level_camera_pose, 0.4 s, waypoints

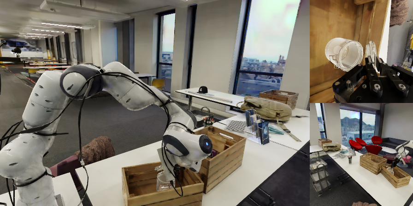R 67 538 781, -37 70 62, -34 -72 61, 15. Camera 705, 1 26 97, 100 -3 0
R517634445463570562466428561015

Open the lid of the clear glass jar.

R518635446463568564466426559000
